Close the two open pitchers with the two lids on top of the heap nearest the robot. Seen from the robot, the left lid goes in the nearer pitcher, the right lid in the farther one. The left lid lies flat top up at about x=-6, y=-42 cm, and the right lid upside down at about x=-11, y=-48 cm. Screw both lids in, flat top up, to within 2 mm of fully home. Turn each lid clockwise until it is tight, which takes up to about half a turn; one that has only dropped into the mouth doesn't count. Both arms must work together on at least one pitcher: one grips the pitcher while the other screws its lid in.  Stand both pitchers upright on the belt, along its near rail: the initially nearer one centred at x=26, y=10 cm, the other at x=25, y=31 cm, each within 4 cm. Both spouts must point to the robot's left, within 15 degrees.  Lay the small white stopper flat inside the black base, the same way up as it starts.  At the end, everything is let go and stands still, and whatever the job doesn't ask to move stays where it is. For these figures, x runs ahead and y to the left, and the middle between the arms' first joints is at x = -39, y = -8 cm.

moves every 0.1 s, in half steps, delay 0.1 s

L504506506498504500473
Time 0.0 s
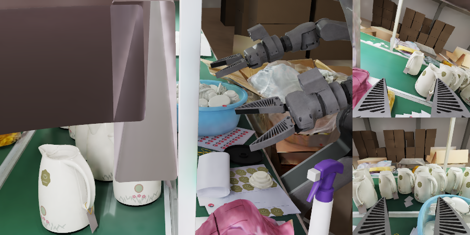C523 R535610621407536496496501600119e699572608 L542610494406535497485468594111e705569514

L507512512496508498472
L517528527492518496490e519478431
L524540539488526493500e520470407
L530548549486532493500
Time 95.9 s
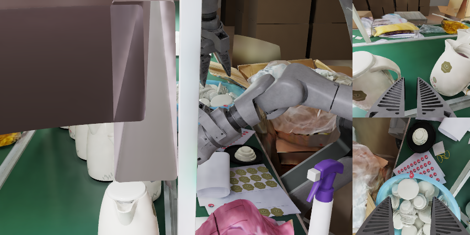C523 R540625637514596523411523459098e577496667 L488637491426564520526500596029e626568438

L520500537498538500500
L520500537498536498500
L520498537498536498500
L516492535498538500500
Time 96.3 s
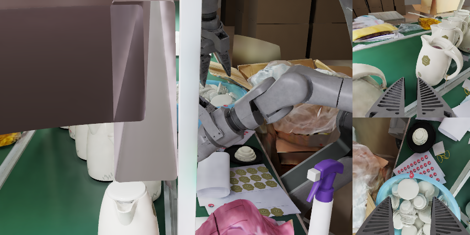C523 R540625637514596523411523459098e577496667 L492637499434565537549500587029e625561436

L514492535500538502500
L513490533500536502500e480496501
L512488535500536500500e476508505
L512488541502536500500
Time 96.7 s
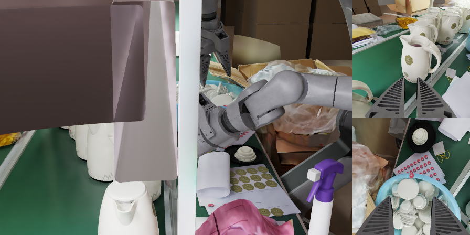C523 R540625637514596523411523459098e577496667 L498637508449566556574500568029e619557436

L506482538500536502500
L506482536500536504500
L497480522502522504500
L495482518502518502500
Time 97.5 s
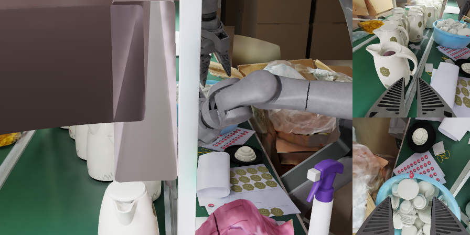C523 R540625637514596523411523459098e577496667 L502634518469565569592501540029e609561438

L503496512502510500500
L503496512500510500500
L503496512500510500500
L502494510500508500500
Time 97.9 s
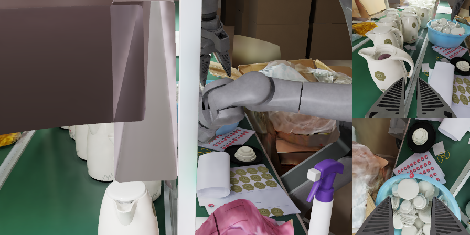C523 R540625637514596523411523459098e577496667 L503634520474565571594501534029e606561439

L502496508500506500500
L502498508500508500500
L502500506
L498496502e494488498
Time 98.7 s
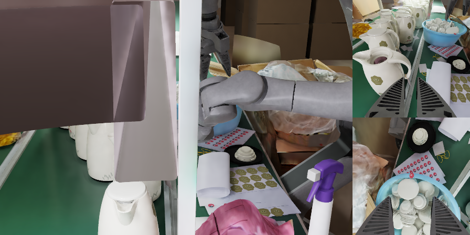C523 R540625637514596523411523459098e577496667 L503634522477565572596501529029e604560440

hold
hold
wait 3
R504512502502498498500 L495512514
R506524506504498494500 L491522528500498500500
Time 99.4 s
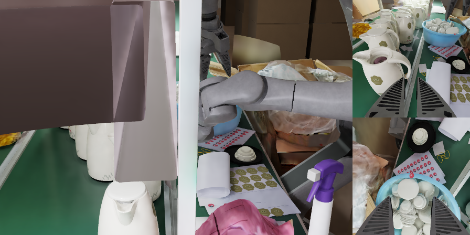C523 R541627637515596524412524459098e575497666 L503635523477565573596500530029e602562441

R509540512504500492500 L484534541
R513552517506500490500 L482542551500498500500
R511548515504498492500 L484534545
R509546514504498492500 L486532541
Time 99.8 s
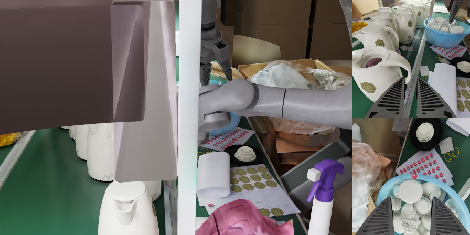C523 R543636640520594528413531460098e571502664 L500642533477565573595500530029e599567445

R511546513504498492500 L484534539
R510538508502498494500 L487526531500498500500
R508532506502498496500e488530501 L489522526
R506530506e490528504 L491524522
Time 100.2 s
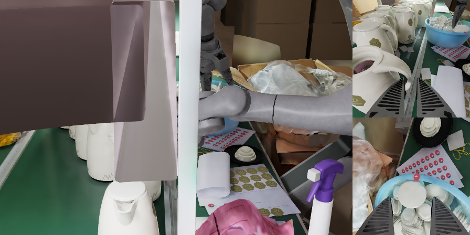C523 R545643642523592530415535460098e567507663 L498648539476564573595500531029e596571448

R512526509502502496500 L491520520
R504516506 L493512512
R502514506 L496508508
R502514504 L496510506
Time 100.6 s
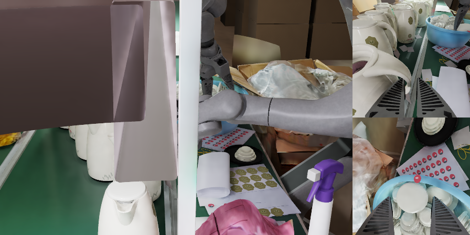C523 R547646643525592531416536461098e566510663 L497650542476564573595500531029e594573450

R500514504 L496510506
R500512506 L496508506
R500508506 L496506504
R500508506 L498502500
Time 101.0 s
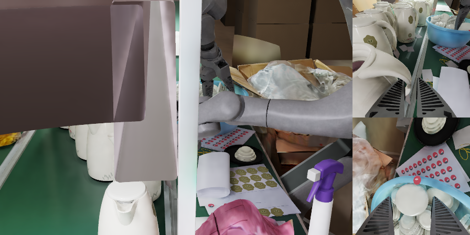C523 R547648643525592531416536460098e566511663 L496651543476564573595500531029e594573451

R500510506 L498502500
R502510508
R500508506e504512508 L498502498498500502471
R500504504e504510508 L500500500498500502471
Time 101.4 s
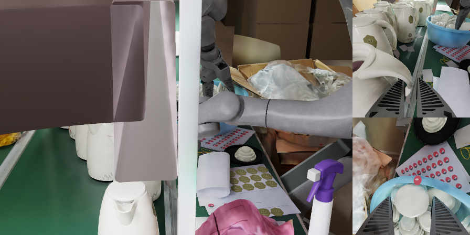C523 R547649644524592531415536460098e566512663 L496651543475565572595501532012e594574451

L502500502500500500489
L500500500500500500489
L500500500500500500489
R500500502500500500462
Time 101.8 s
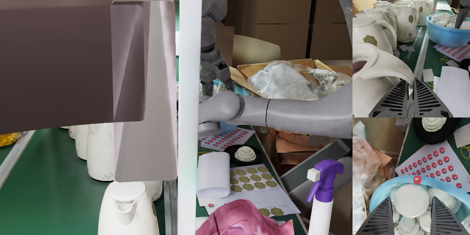C523 R547650644525592531415536461090e566513664 L496651543476565572595501531012e594574451

R500500502500500500462
R498498498500500500479
R498496498500500500479
R498496498500500500479
R498498498
R498498498
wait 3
R496488498 L500488500
R492480496 L500474500
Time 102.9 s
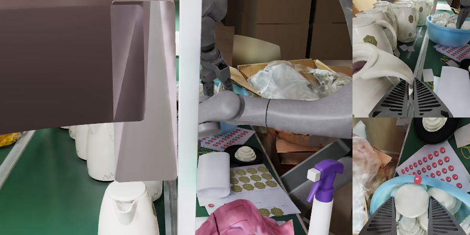C523 R547648644525592531415536461082e566512664 L496651543476565572595501531012e594573450

R488472491 L502452500
R488468491 L502434502
R486456491 L512432503502498502490
R486446489 L524440503502496500490
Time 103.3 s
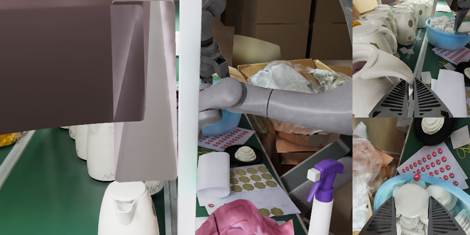C523 R545642643525592531415537461082e567509663 L497640543475565572595501532012e596570447

R485438479496496502490 L540458504500494500490
R487434471494492502490 L550466504498492500490
R491456480496494502490e509460488 L538482504
R491466468492486502490e507462484 L548492504500496498490
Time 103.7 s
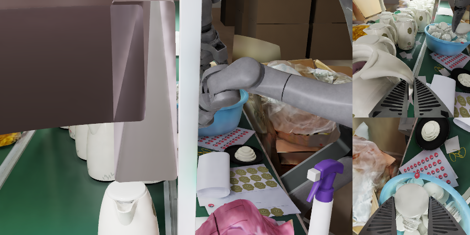C523 R543630639524592530416535458082e570502663 L505634544472565570593501536012e604567443

R486462453490476504490 L558484505502490500490
R490470460490482504490 L556494504500494500490e551504486
R490474462490482504490 L564506505498494498490e552506490
R488472451488476503490e508472490 L570502507500492498490
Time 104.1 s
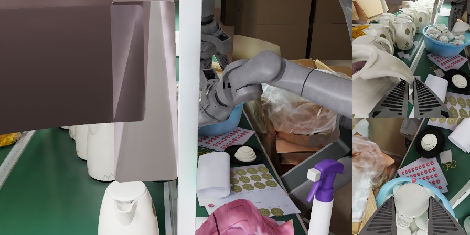C523 R541624631519595526422530445082e572496661 L514630543466565569591502542012e614567440

R490474450488476503490e509470486 L578506511500492496490
R490474452488478503490 L580510510500492496490
R492472448488476501490 L582506510500492498490
R490474448488476503490 L586510512500492496490
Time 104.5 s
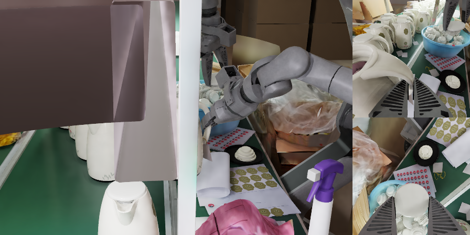C523 R539618618512597519434522429082e573492660 L529629544461564566587502549012e629566438

R492476452490476504490 L587512514500490496490
R492476450490476502490e505474482 L585508514500490496490
R492478450490476502490e503472478 L585506514502492496490
R494480450490476502490 L583504514502492498490
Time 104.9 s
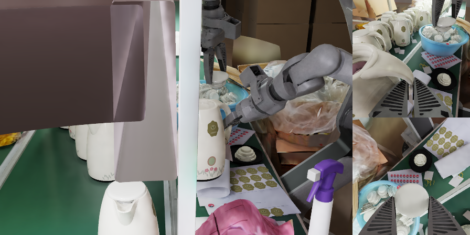C523 R538614610509599515445517419082e574489658 L542629546458565563584501555012e642567438

R496482446490474502490 L582504512500490498490
R494484450492474504490 L580504512502490498490
R498488448492474502490e493486476 L576506509502488498490
R502490446494472500490e489486471 L578508511502488498490
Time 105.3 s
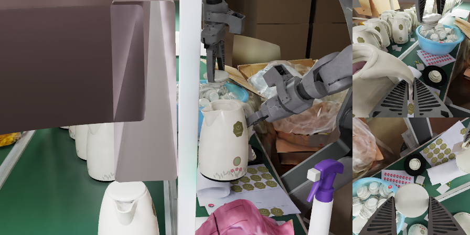C523 R537610597505599509462510408082e572487654 L559631547452565559578501562012e661565441

R500490450496474502490 L569508513502490498490
R502494448494474502490 L561522515502490498490
R507496442494470500490 L557538517502490500490
R506500452496474500490 L549532516502492500490
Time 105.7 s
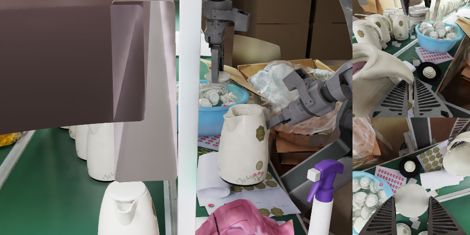C523 R538607586502600506480506402082e570486648 L570636549448565556574501568012e672560444

R506500450498474500490 L534524509500494498490
R507498436496468500490 L522520507500494500490e498488496
R506502456496476498490 L510510504e492490494
R508502456496476498490 L506502506
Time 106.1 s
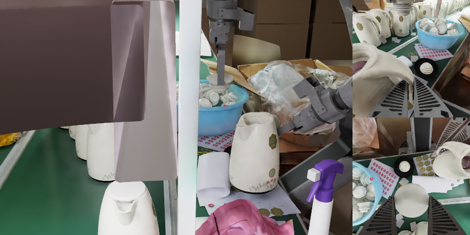C523 R538606577501600504496504400082e566486643 L575640550447566554571500570012e674557444

R507496438496468500490e480506461 L498496504
R508500454498476500490 L496494502
R506502462498478500490 L494494502
R506500458496476500490 L494494502
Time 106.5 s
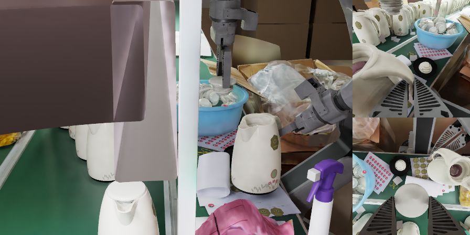C523 R539604565500600501516501401082e563488636 L575640550447566554571500570012e673557444

R508502460496478498490 L496496502
R505504474498486498490 L498496502
R505504478500488500490 Le490492494
R505502478500488500490 Le488492491
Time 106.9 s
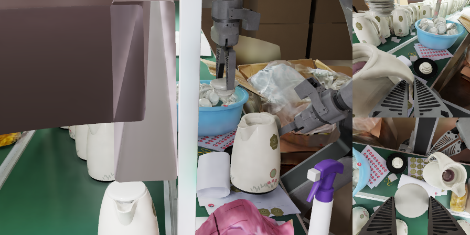C523 R540604560500600500525500403082e561489633 L574640550446565554571501570012e673557443

R505502480498488500490
R503502486498490500490
R505502488498492498490
R503502488500494498490
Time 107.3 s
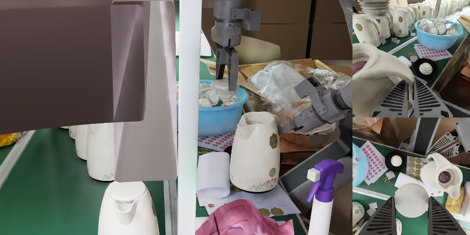C523 R540603556500600499532499405082e560490630 L575640551446565554571501570012e672556443

R503504488500494500490
R504504490500494500490
R504502492498494500490
R502502494 Le490492494
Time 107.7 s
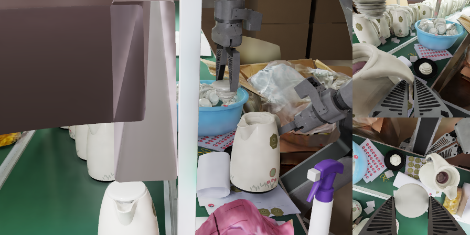C523 R540603554499600499534499406082e560490629 L575640551446565554571501570012e671556442

R502504498 Le490492494
R504504500
R504504500
R502504500
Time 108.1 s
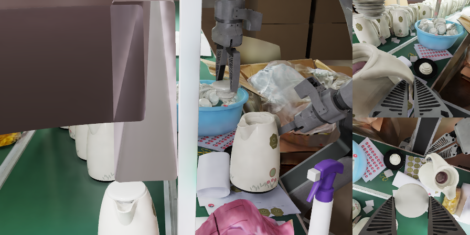C523 R540604554499600498535499406082e560490629 L574640551446565554571501570012e671556442

hold
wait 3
R508500492
R517500483
R532500463
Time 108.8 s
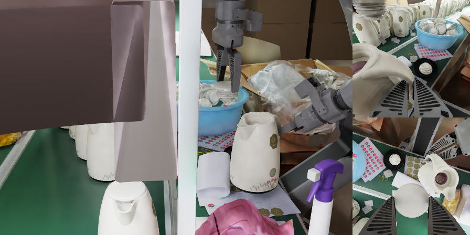C523 R542604553500600498536498407082e559490627 L575640551446565554571501570012e670555442

R542500448
R532500459
R532502461
R540500450502502500490
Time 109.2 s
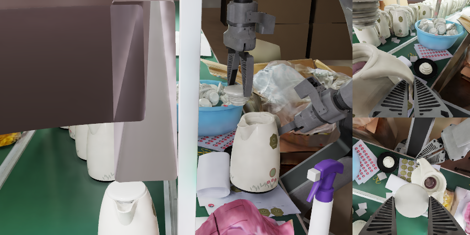C523 R550604544500600498536498407082e560489620 L575640551446565554571501570012e670555442

R542500450
R538506452
R538510454
R523508469
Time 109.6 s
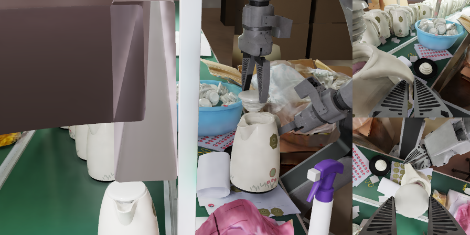C523 R559605533500600498536498407082e560488612 L575640551446565554571501570012e670555442

R509518486
R504530492
R502536496
R500532502
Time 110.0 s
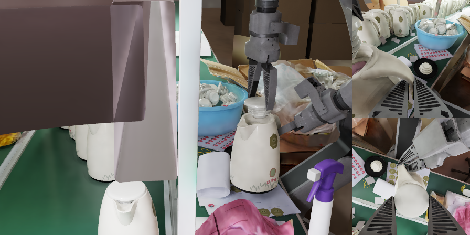C523 R561610531500600498536498407082e560490608 L575640551446565554571501570012e670555442

R498520504e490518500
R498518502e490518500
R498518500
R500516500
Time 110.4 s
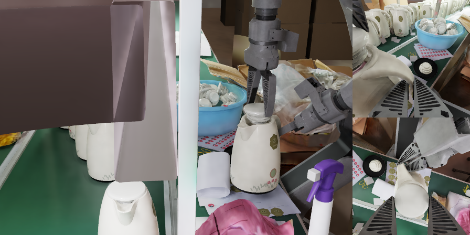C523 R560614531500600499536499407082e558492607 L575640550447565554571501570012e670555442

R502512500
R502510500
R502512498
R502514498
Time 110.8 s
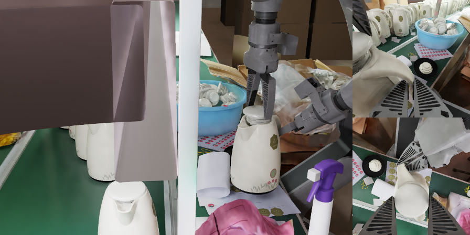C523 R560616531500600499536499407082e558493607 L575640550447565554571501570012e670555442

R502510498
R502506498
R500504498
R500502498500500498514
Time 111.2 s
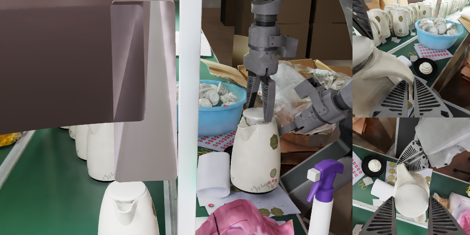C523 R560617531500600499535499407082e558494607 L575640550446565554571501570012e670555442

R500500498500500500512
R502500500500500500510
hold
hold
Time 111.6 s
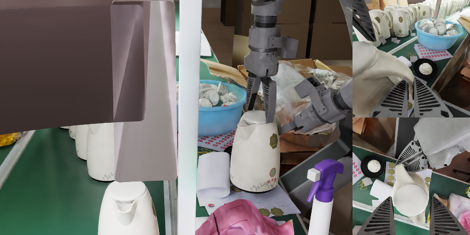C523 R561617531500600499536499407092e558494607 L574640551446565554571501570012e670555442

hold
R496500500
R496502500
hold
hold
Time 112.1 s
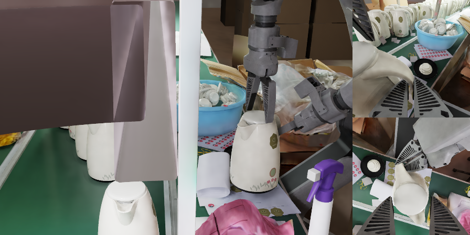C523 R561617531500600499535499407092e558494607 L574640551446565554571501570012e670555442

R500504502500500500486
R500504502500500500486
R500502500500500500494
hold
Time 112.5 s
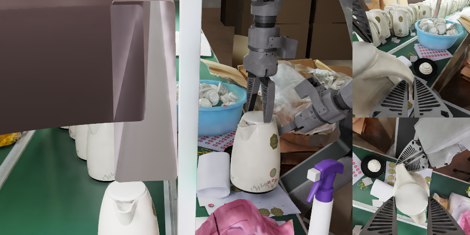C523 R560617531500600499535499406078e557494607 L575640551446565554571501570012e670555442

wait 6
R500500500500500500511
R500500500500500500511
R498500500500500500506
hold
